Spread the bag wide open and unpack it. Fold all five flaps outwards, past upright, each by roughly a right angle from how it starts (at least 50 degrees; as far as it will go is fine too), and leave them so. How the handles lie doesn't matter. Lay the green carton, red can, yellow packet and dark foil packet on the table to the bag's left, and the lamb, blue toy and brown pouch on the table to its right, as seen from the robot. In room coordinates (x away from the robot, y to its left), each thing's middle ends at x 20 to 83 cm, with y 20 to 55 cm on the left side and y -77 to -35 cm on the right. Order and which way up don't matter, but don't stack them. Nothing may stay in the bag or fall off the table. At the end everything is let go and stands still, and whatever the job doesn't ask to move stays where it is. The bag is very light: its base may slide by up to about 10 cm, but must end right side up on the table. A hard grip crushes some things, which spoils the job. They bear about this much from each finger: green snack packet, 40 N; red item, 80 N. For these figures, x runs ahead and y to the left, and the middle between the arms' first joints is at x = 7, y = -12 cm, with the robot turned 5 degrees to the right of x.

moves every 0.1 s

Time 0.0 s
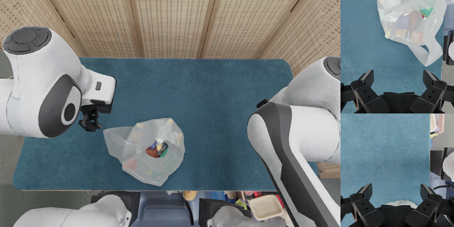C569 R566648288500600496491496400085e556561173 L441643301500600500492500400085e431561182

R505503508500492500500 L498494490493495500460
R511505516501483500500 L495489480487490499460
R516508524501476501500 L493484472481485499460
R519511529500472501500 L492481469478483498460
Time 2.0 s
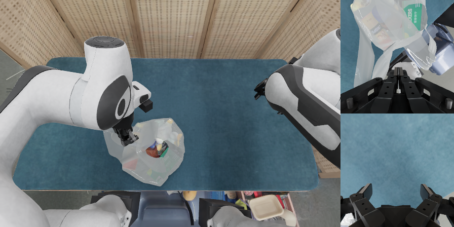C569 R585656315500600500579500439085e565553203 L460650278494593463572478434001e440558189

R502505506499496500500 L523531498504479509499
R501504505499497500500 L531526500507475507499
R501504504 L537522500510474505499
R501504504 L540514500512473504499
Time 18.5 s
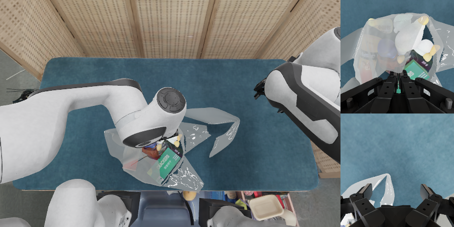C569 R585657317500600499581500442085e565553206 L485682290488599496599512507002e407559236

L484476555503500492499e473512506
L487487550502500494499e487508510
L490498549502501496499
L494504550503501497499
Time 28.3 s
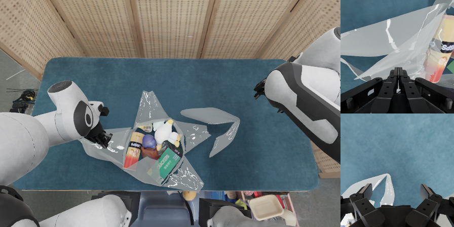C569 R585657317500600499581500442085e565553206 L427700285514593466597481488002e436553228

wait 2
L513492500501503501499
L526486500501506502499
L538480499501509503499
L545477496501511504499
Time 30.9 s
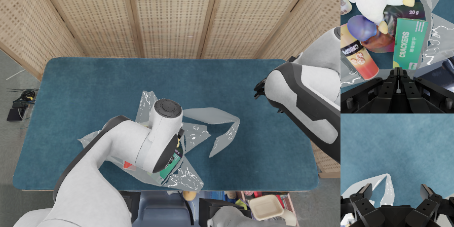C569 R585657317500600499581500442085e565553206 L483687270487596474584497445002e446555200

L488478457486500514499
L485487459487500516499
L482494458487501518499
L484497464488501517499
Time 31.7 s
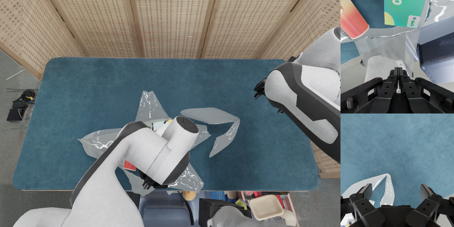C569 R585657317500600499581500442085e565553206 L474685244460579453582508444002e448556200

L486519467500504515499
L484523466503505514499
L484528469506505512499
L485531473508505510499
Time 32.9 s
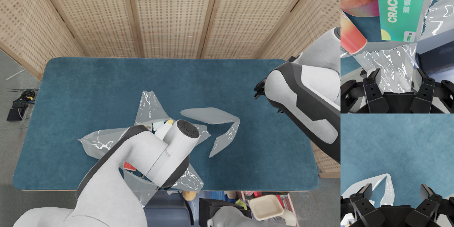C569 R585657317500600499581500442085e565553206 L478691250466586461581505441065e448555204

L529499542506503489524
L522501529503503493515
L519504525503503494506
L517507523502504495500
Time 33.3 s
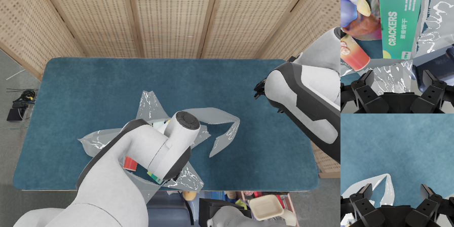C569 R585657317500600499581500442085e565553206 L484691258474590466581501441085e448555207

L516508524503504496500
L515508522502504497500
L513507519501503497500
L512506515501503498500
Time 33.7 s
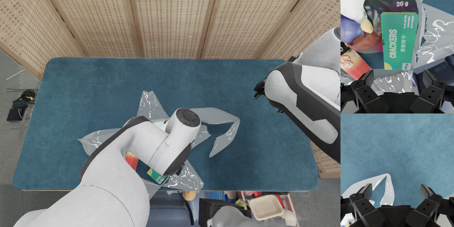C569 R585657317500600499581500442085e565553206 L488693265478593471579500439085e449554212

L509504511
L508504510
L508503510500502500500
L508504511501502499500
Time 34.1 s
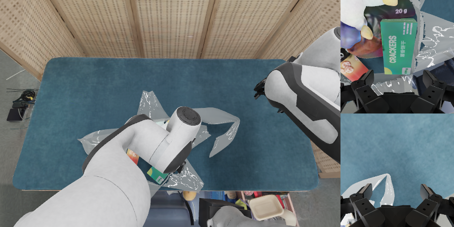C569 R585657317500600499581500442085e565553206 L490694267480594472579499438085e449554215

L509504512
L507504510
L506503508
L505502506
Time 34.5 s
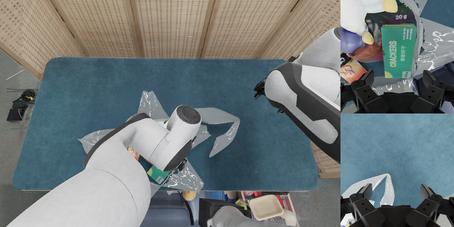C569 R585657317500600499581500442085e565553206 L491695268481594473578498438085e449554217

L504502505
L504502504
L503501504
L504501503
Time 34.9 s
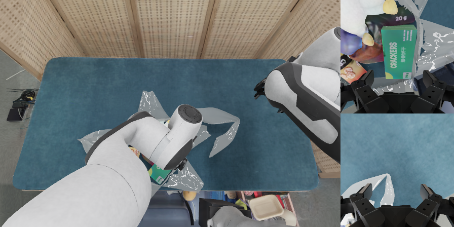C569 R585657317500600499581500442085e565553206 L491695269480594473578499437085e449554218

L503501502
hold
hold
hold
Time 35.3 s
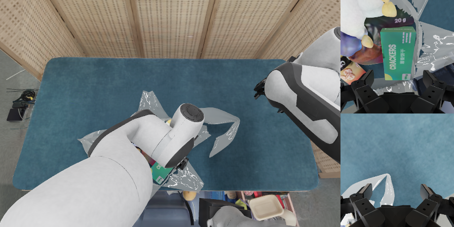C569 R585657317500600499581500442085e565553206 L492695270480594473578499437085e449554221

hold
L498499499
L498499500
L498499500
L498499500
L498499500
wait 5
L498499499
L498500499
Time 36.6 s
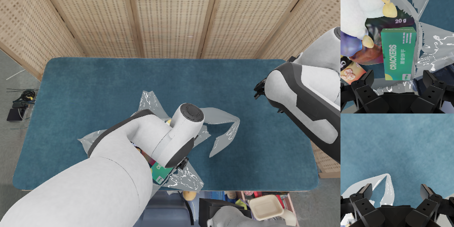C569 R585657317500600499581500442085e565553206 L492695270480594473578499437085e449554221

L498500498
L499500498
hold
hold
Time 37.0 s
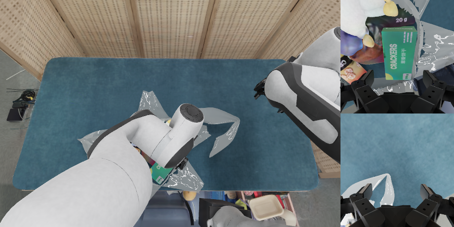C569 R585657317500600499581500442085e565553206 L492695270479594473578499437085e449554221

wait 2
L499515497
L498528496
L498538495
L501539495
L503537495499499497500
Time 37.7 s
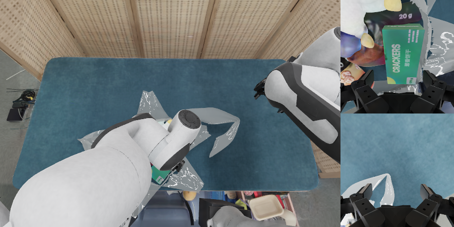C569 R585657317500600499581500442085e565553206 L489702268477594474577502436085e449554227

L505532495499499497500
L505528496499499497500
L505524496499499497500
L505521497499498497500
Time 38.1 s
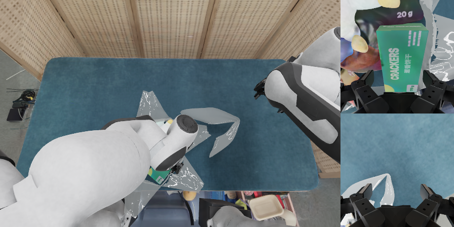C569 R585657317500600499581500442085e565553206 L488709267477594474577501436085e449556236

L505519498500498497500
L505515500500498497500
L504514499
L504514499
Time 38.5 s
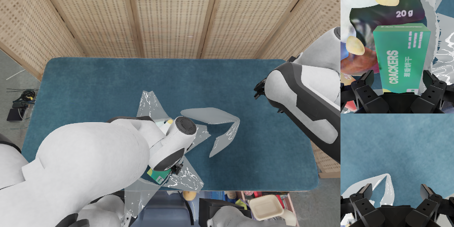C569 R585657317500600499581500442085e565553206 L488711266478594474577500436085e449556240

L503516499
L504514499
L505512499
L506509499
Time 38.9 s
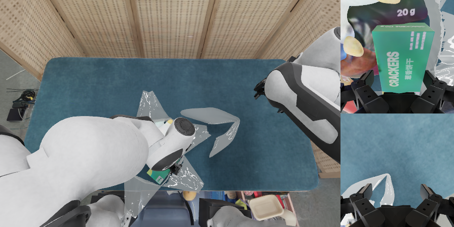C569 R585657317500600499581500442085e565553206 L487713266478594474577500436085e448557242

L506507500
L506506500
L506506501
L505506500
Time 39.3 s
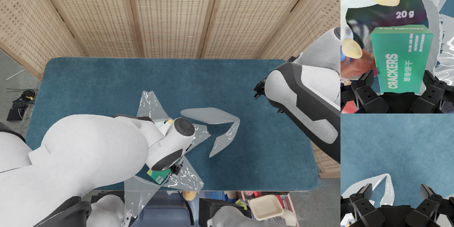C569 R585657317500600499581500442085e565553206 L488714266479594474577500437085e448558244

L503505499
L502503499
hold
hold
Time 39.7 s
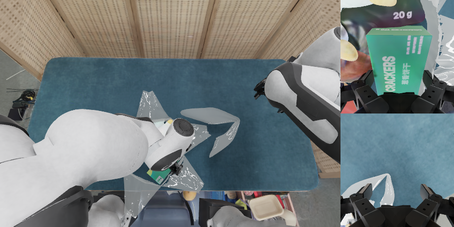C569 R585657317500600499581500442085e565553206 L489715265480594473578498437085e448558246

L500499502
L500498502
L500498502
L500498502
L500498502
L500498502
L500498502
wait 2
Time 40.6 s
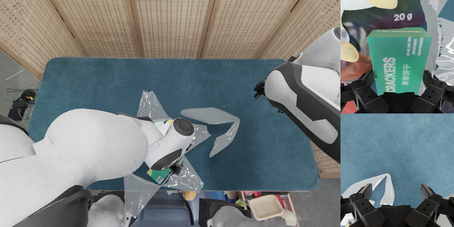C569 R585657317500600499581500442085e565553206 L489715266481594473578498437085e448558246

hold
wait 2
L499500499500501501460
L499500498499501501460
L499500498499501501460
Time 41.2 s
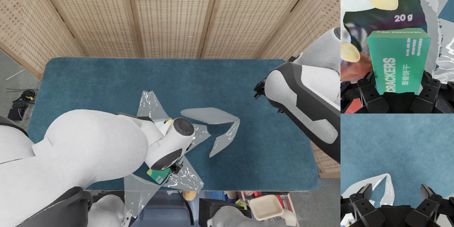C569 R585657317500600499581500442085e565553206 L489715266481595474578499437072e448558245

L499500498499500501460
L499500498499500501460
L499500498499500501460
hold
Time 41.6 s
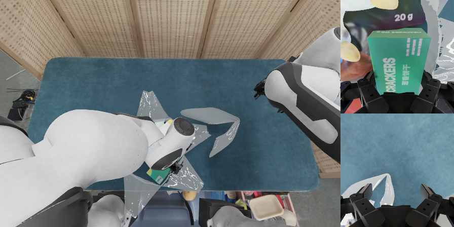C569 R585657317500600499581500442085e565553206 L489715266480594473578499437072e448558245

hold
hold
hold
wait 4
L499486502
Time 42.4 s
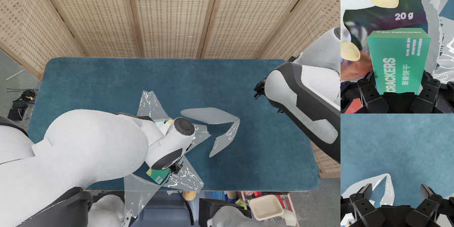C569 R585657317500600499581500442085e565553206 L489715266479594473578499437072e448558244

L498471504
L496458507
L496458512503501499490
L495453514505501499490
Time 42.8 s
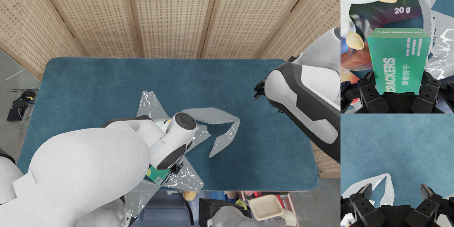C569 R585657317500600499581500442085e565553206 L488707266478593470578498438072e449555234

L496450511505501498490
L498446508504501498490
L500454507504502497490
R486503498 L497454511504501497490
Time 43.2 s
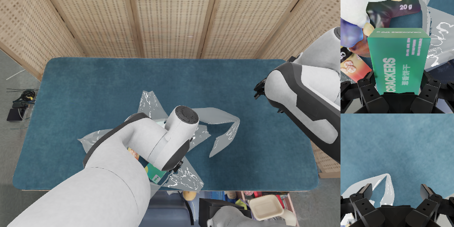C569 R585657317500600499581500442085e565553206 L487694267477593471578500437072e449554215

R472506496 L493453513504500496490
R459509494 L490451515502498496490
R463509493 L493460513502498495490
R461509492 L488470518502496495490
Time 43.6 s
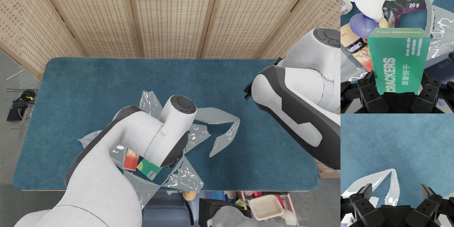C569 R576659316501600497581497442085e564553206 L482683270476593472579501439072e448555204

R459509491 L482480523502493495490
R455509490503501501500 L475485528501491495490
R450510489504501502500 L468490533501490496490
R448510489504501502500 L463493536501490496490
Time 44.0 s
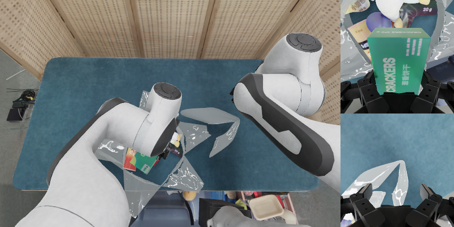C569 R564662314502600496581496442085e563552206 L475679277481593470585501447072e448555203

R449510489504500502500 L463494537501491497490
R450510489503500502500 L464496537501491497490
R450510489503501502500 L465497538501491497490
R451510489503501502500 L467498540501491497490
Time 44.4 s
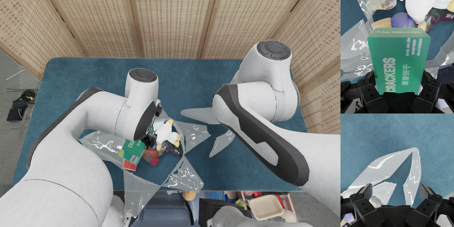C569 R549665312502600496581497442085e562552205 L463678285484593468590501457072e448554207

R451510490503501502500 L467499541502492497490
R451511490503501502500 L467500543502492496490
R451511491503501502500 L467501543502492496490
R451513492503501502500 L467501544502491496490
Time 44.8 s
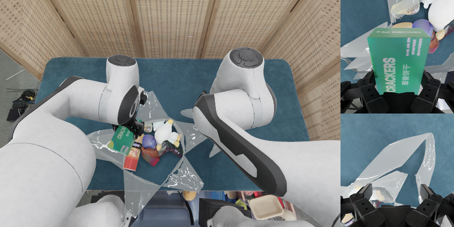C569 R535667309501600497581497442085e560552206 L452678294487593466594501466072e447553215

R451514493 L466502544502491497490
R451515493 L466502545503491497490
R451515494 L466502545503490497490
R451515494 L466502545503490498490
